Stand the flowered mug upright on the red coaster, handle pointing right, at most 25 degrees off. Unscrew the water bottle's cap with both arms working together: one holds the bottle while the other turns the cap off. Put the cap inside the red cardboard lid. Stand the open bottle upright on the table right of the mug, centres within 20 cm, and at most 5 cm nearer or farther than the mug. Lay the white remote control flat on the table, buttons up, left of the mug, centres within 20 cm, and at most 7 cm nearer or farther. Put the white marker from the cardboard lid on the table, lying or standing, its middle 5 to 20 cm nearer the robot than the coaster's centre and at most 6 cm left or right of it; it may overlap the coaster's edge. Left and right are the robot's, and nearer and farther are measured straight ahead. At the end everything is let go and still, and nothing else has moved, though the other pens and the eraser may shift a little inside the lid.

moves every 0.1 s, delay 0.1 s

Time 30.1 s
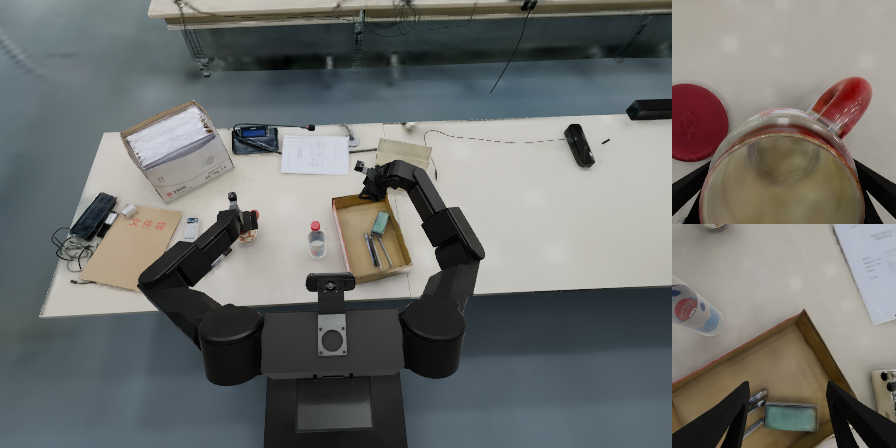C562 R525759424445582519531499595056e597728355 L414800413500594534599496511090e384724334

L453490512502523504490
L451488510502523504490
L449487508502522504490
L449487505502521504490
L452488503502517504490e495486500
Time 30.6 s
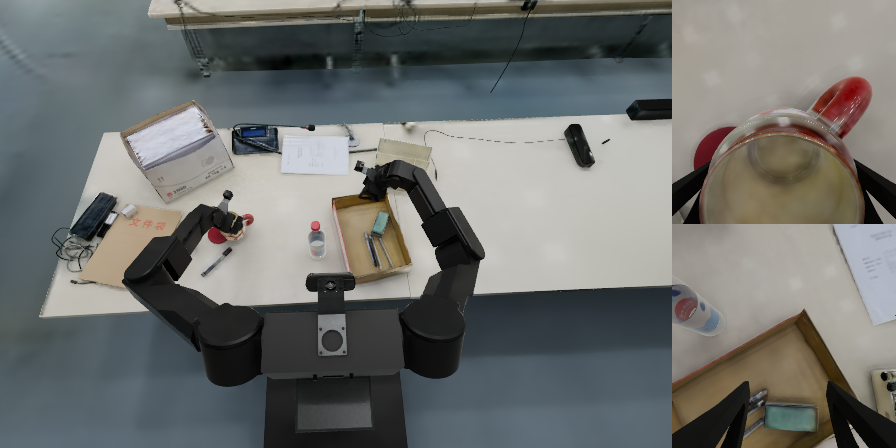C562 R525759424445582519531499595056e597728355 L403799414517594531591496459090e380716334

L455488501502512503490e497489501
L466488503502506501490
L474487505502504502490
L482488506502502502490
L488491505
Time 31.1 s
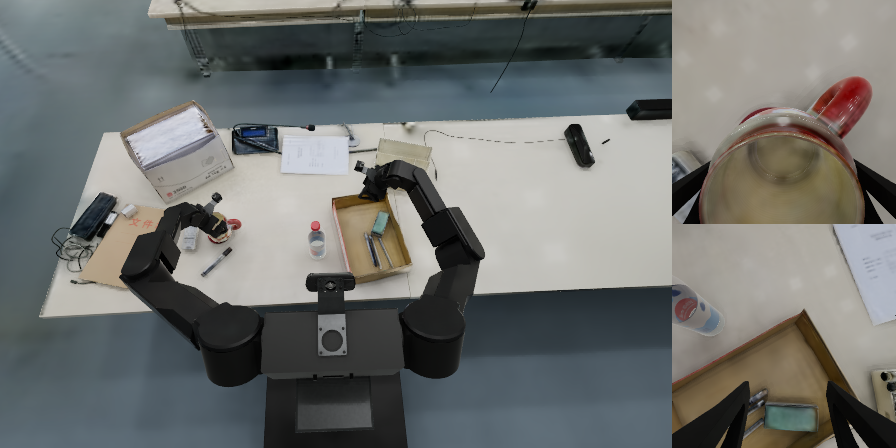C562 R525759424445582519531499595056e597728355 L391798413522594527581498441090e379713335

L492491505
L493491505
L493491505
L492491504
L495493504
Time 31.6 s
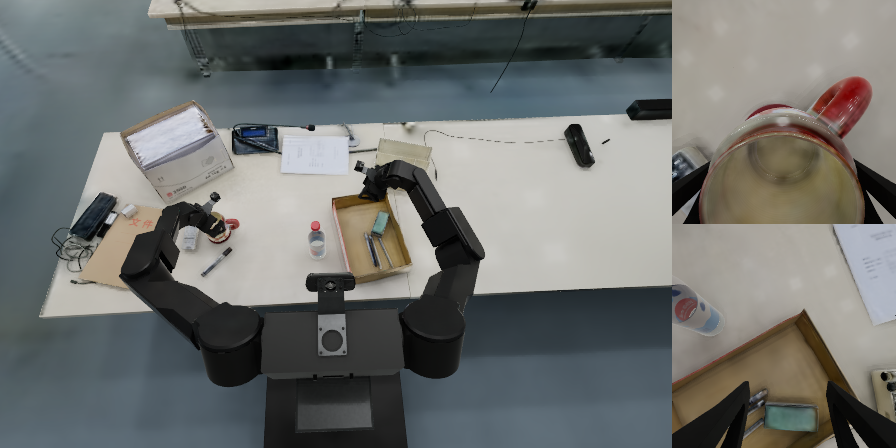C562 R525759424445582519531499595056e597728355 L390797413521594527581499441090e379712336

L495496501
L496498500
L496498499
L496499500
L498499500
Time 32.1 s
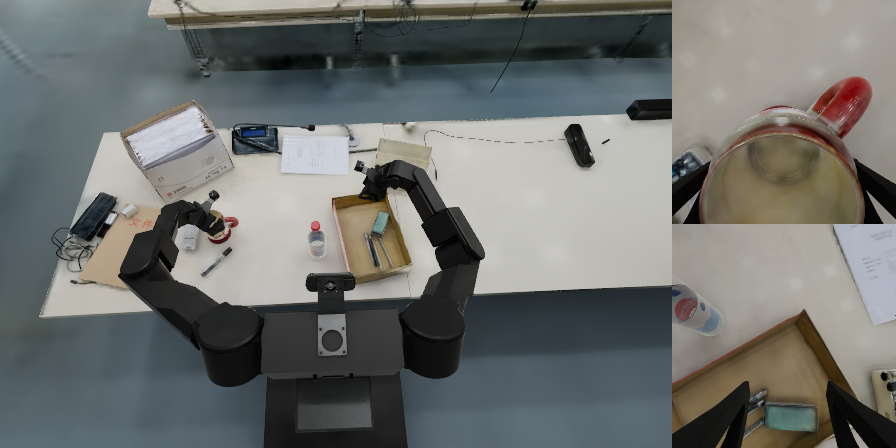C562 R525759424445582519531499595056e597728355 L389796414521594528581499441090e379711336

hold
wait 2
L501506500
L501511500
L501518499
L504523498
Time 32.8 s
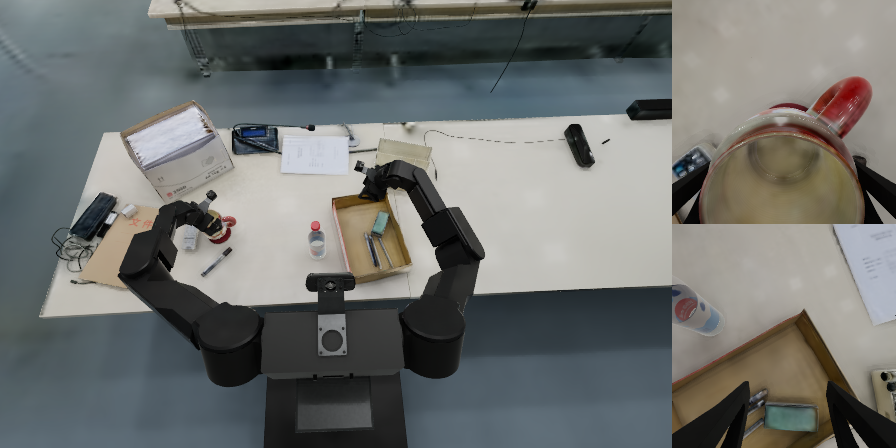C562 R525759424445582519531499595056e597728355 L387796414520593530582501442090e379711336

L510522498
L511517498
L508512497
L506508499
L507507498
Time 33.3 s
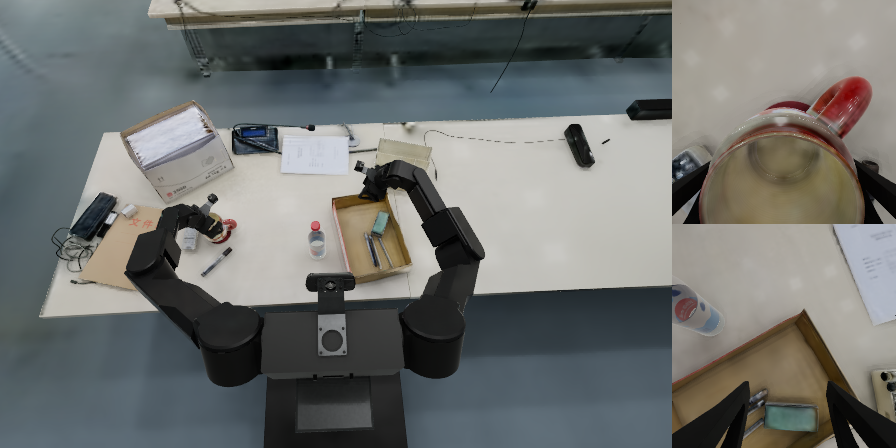C562 R525759424445582519531499595056e597728355 L387801414520594529582501442090e381713338

L507507498
L509507498499501499514
L509507499499501499511
L508505499500501499510
L505504499
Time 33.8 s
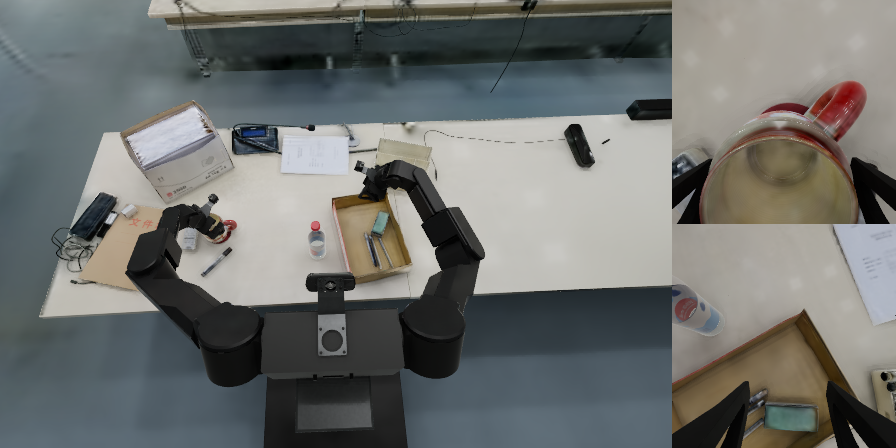C562 R525759424445582519531499595056e597728355 L388802414520593529581500442098e382714338

L502503497
L501503497
hold
hold
hold
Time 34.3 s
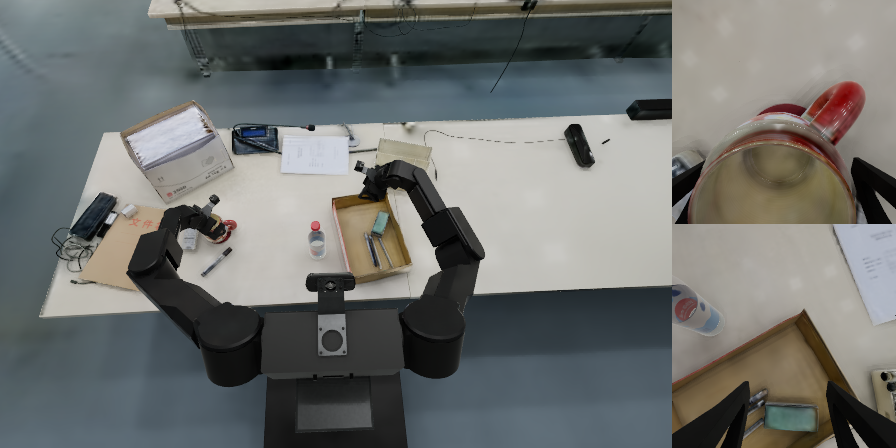C562 R525759424445582519531499595056e597728355 L388803414520594529582500442099e382714338

L501493500
L501486500
L502470501
L499457501
L512452499507504496500
L527454495512507492500
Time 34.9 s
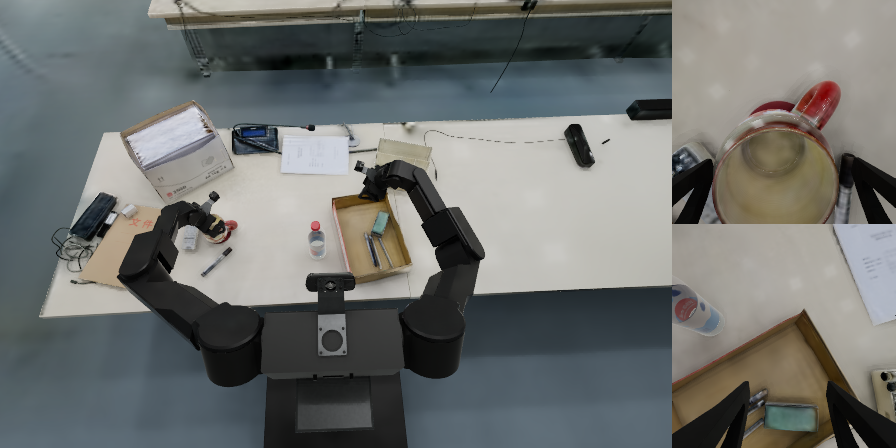C562 R525759424445582519531499595056e597728355 L390794413521594528581500441100e378712334

L550474482516512486500
L561494474518515482500e485512468
L564506465515516482500e492520473
L563503468515514480500
L558497472515513481500
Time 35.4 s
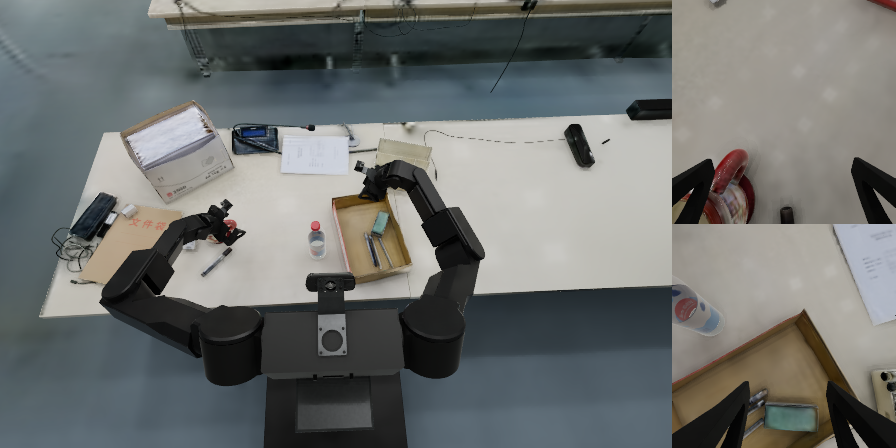C562 R525759424445582519531499595056e597728355 L417786406552571547567500426100e371714321

L556497473514512480500
L558501470513511479500
L562503469512511478500
L566501470510511478500
L561500473509509478500e519538497
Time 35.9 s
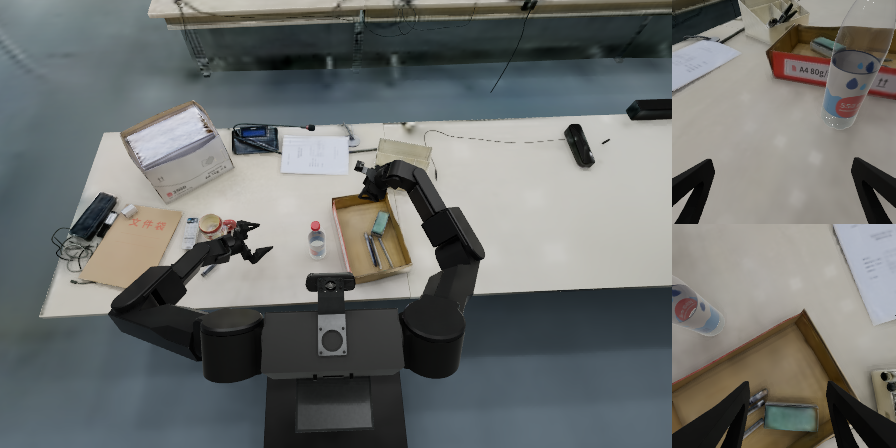C562 R525759424445582519531499595056e597728355 L445785393581533549551501414100e374724317

L548500478508507482500e518534496
L538501483505505485500
L524500490503503491500
L515501496502501494500
L506502497
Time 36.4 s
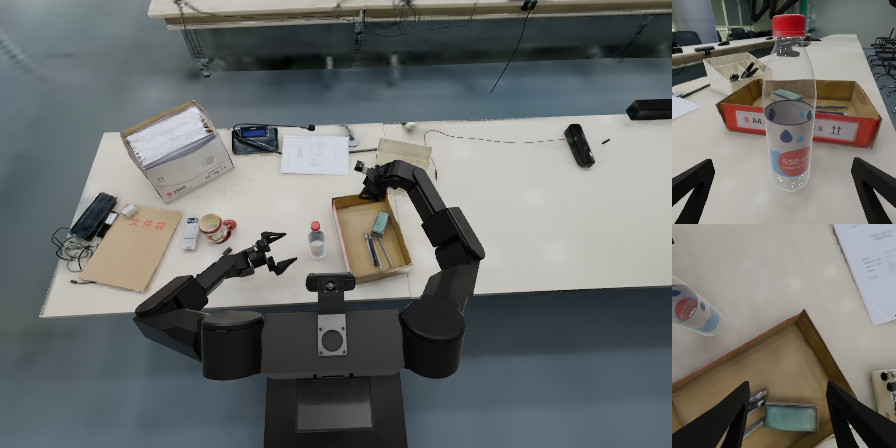C562 R525759424445582519531499595056e597728355 L465784384591505541541501409100e381737316

L502503499
L499503501
L499502502
L499502502
L499502502
L499502502
L499502502
L499502501
hold
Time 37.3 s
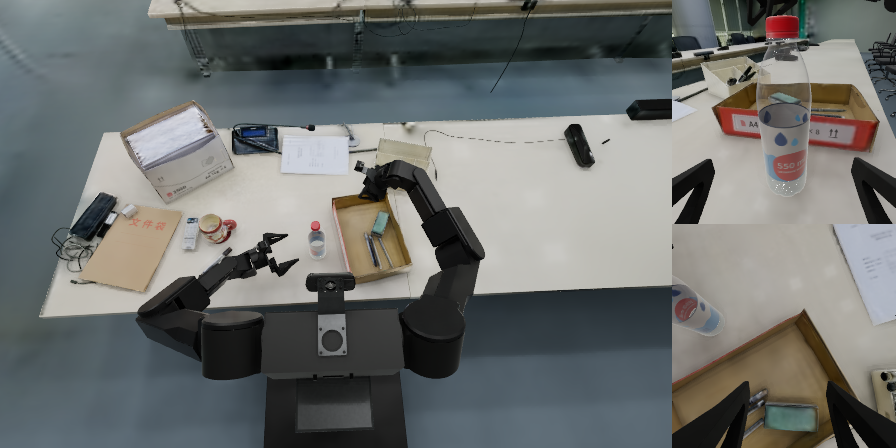C562 R525759424445582519531499595056e597728355 L466785384591503541541501409100e382738316

hold
hold
L508500503
L515500506
L528500510
L535499515
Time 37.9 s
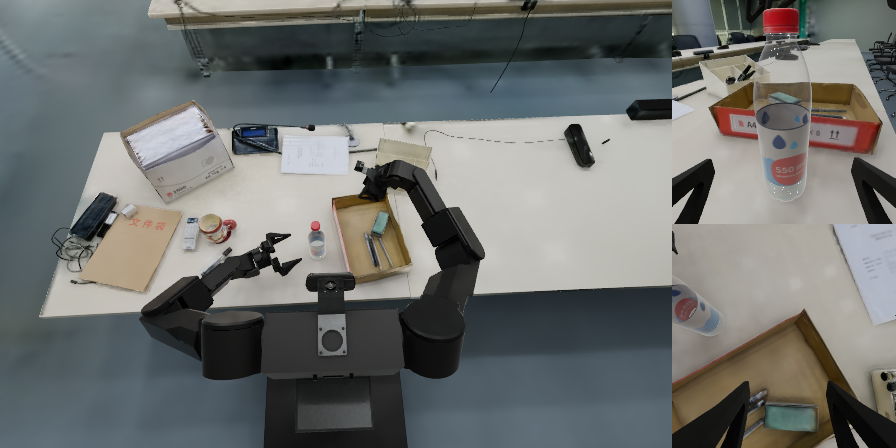C562 R525759424445582519531499595056e597728355 L470786385591504541541500409100e384740318

R492497496498503496500 L534499516
R484495491497505493500 L530500513
R461488478496507490500 L522503511
R446485470494510486500e477496518 L519502509
R432485462494507488500e468493524 L515502508
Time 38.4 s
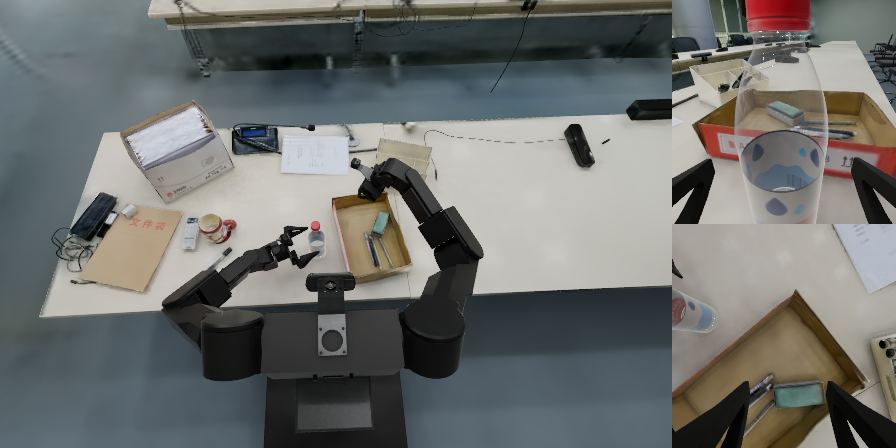C562 R524758422462590520549501587056e595727357 L484786392591503542542500409100e393746324

R438485462494506487500 L513501506
R449486469495508490500 L508501505
R455491469494507490500e470445535 L506501503
R461493471494507490500e466446532 L502501502
R464495473495507490500
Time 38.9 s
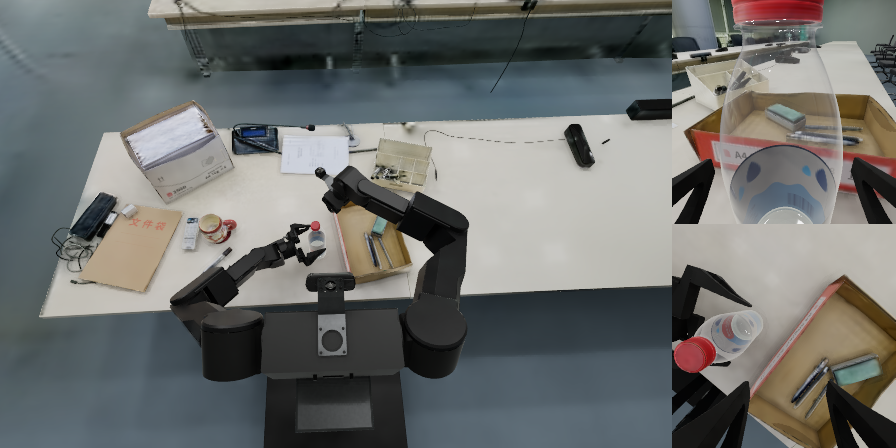C562 R502754406485598511568502573056e581713369 L489787394591502542542500409100e397748327

R462498470493507492500
R462500469492507493500e452466518
R470505478495505494500
R477511486498503495500
R487524490497502497500 L500500500500500501460
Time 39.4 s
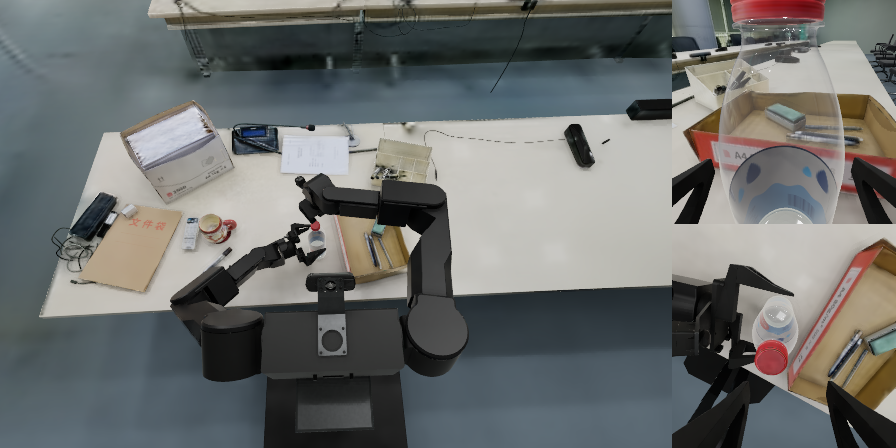C562 R488753394498600502579500561056e563698377 L489787394591503541541500409100e397748327

R493529495e487502501 L500500500500500500460
R497525499e491496502 L500499499500500500460
R500517502 L500500500500500500460
R496508503 L500499500500500500460
R495507500 L500499500500500500460
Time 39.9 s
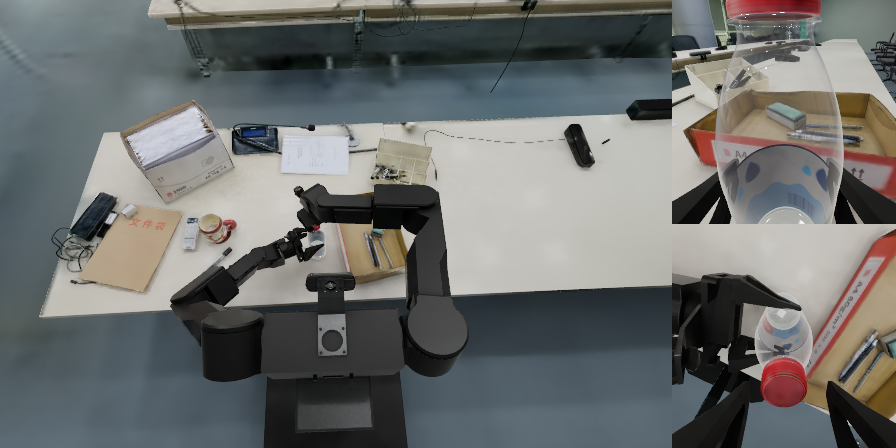C562 R487763392500600500580500560056e559699378 L489787394591503542542500409062e397748327

R494505499e491490502 L500499500500500500460
R494505498e491490502
R496499502
R495497503
R494499502
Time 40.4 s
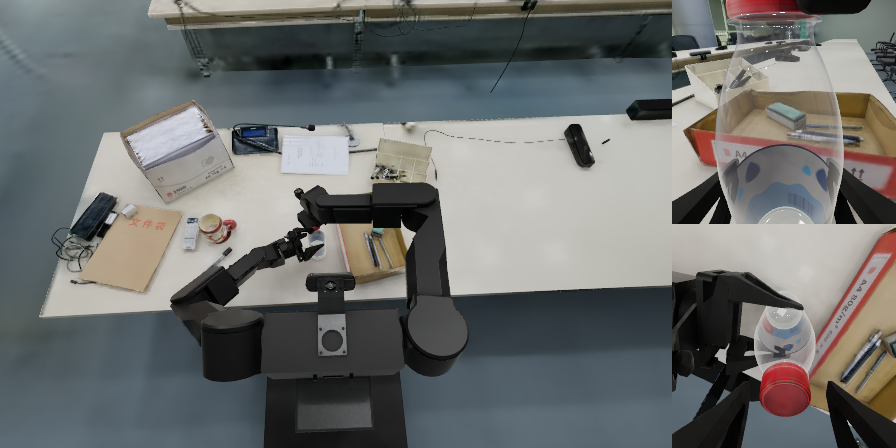C562 R487765392500600499580501560056e558697378 L489787394591504542542500409062e397748327

R494499502
R495499501
R498499501
hold
hold
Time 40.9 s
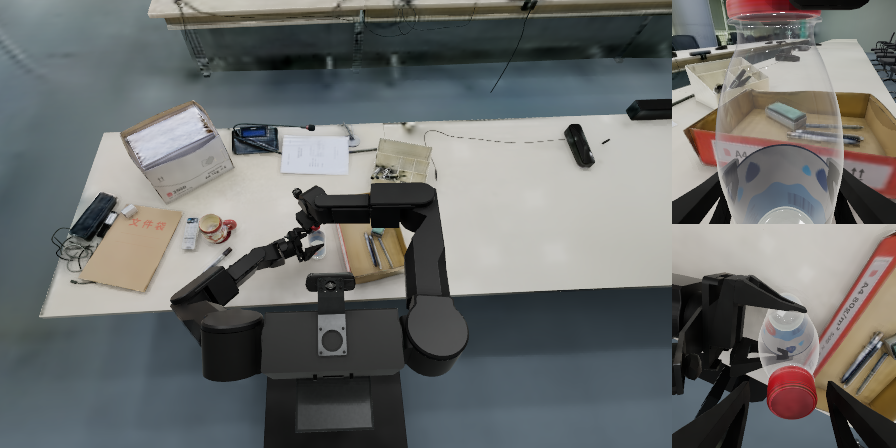C562 R486765392500600499580500560056e557697378 L489787394591504542542500409062e397748327

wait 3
R499499503
R498499506
R499499505
Re498492501
R500500499500500500460e499493501
R501500499501499499460
